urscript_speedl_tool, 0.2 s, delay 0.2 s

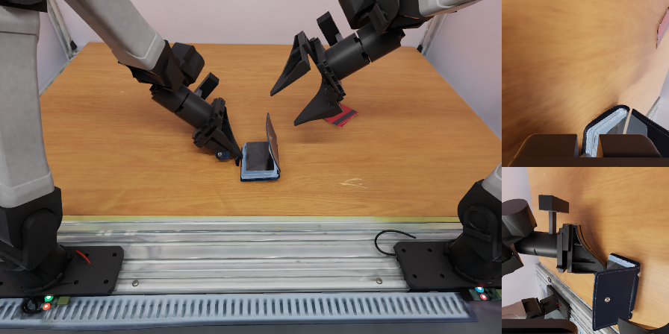R 72 295 440, -79 62 4, 62 79 0, 74. L -18 412 439, 76 65 -6, 65 -76 7, 0. Camera 425, 2 71 70, 100 -2 0

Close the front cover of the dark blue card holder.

speedl(in_tool([-0.033, 0.044, 0.033, 0.01, -0.05, -0.01]), a=5) # right
rq_move(82) # right
speedl(in_tool([0.000, 0.000, 0.000, 0.00, 0.00, 0.00]), a=5) # left
rq_move(254) # left
